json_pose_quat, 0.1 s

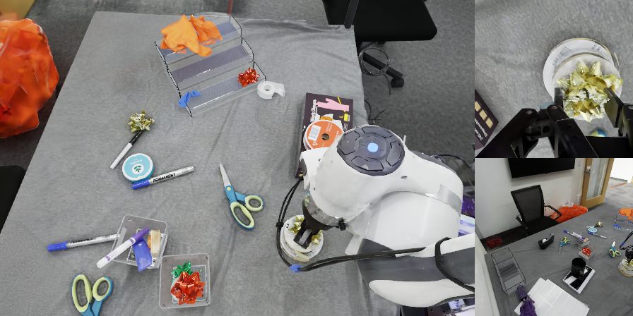R 398 -46 94, 0 0 -100, 53 85 0, 46. Camera 539 137 742, 3 -46 -89, -100 -7 0
{"arm": {"position": [0.398, -0.046, 0.094], "rotation": [0.000, 0.277, 0.961, -0.002], "gripper": 0.046}}

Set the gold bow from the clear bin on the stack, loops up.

{"arm": {"position": [0.397, -0.046, 0.101], "rotation": [-0.001, 0.279, 0.960, 0.002]}}
